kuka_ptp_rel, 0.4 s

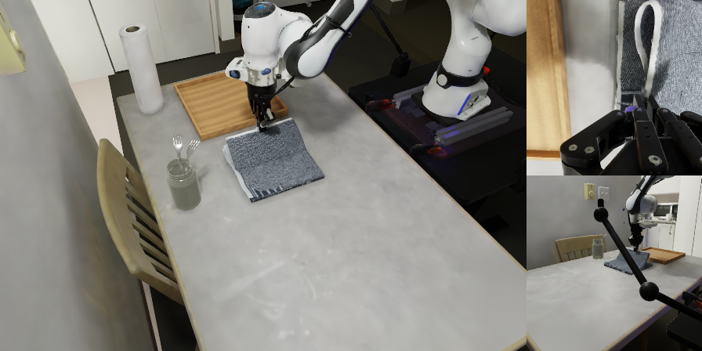R joints 0 31 -10 -109 7 140 -16, 619 -103 94, -1 0 -100, -1 100 0, 9. Camera 964 632 803, -28 -60 -75, -90 43 0

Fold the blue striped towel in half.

PTP_REL {A1 -1.20, A2 2.20, A3 0.04, A4 0.77, A5 0.75, A6 1.41, A7 -1.71}
GRIP(0.1)
